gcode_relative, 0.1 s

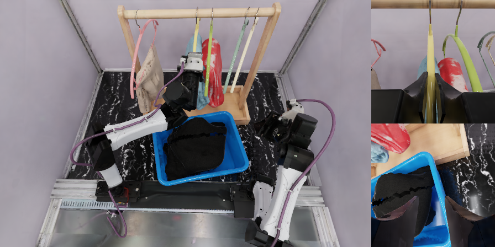R 199 -288 285, 85 17 -49, -6 -90 -42, 40. L 369 -24 469, 93 -8 35, -9 -100 0, 11. Camera -194 -18 972, 50 3 -87, 3 -100 -1

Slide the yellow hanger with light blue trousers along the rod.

T1 G91 G1 X0.0 Y0.0 Z0.0 A0.0 B0.0 C0.0 S39.5
T2 G91 G1 X0.1 Y-0.4 Z0.0 A-0.2 B0.0 C-0.1 S0.0
